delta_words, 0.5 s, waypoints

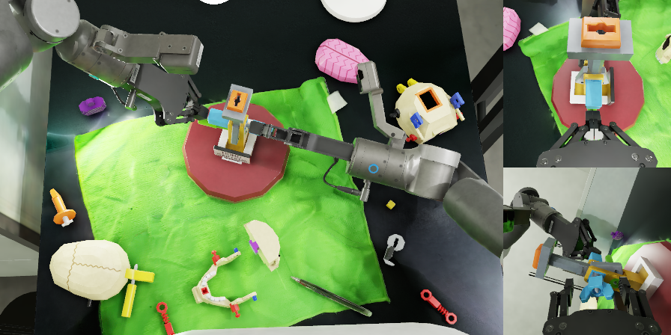R 12 795 315, -96 -2 27, 8 93 35, 58. L -73 797 339, 69 71 -16, -23 0 -97, 0. Camera 891, 0 95 31, 100 0 0

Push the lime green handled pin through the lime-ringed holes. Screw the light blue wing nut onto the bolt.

R right 1 tipaway 21 cw 1 tipright 5 open 1 L right 2 up 1 near 1 tipaway 0
